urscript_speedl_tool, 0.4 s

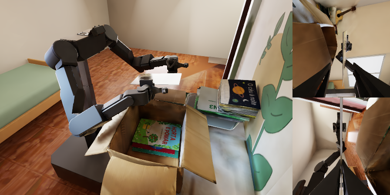R 25 439 776, 26 15 95, 8 98 -18, 3. L 158 461 976, -27 3 -96, -14 -99 1, 56. Camera 768, 0 56 83, 100 0 0

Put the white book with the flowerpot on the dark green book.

speedl(in_tool([0.000, 0.000, -0.001, 0.00, 0.00, 0.00]), a=5) # right
rq_move(255) # right
speedl(in_tool([-0.005, 0.003, -0.003, -0.32, 0.00, 0.01]), a=5) # left
rq_move(103) # left
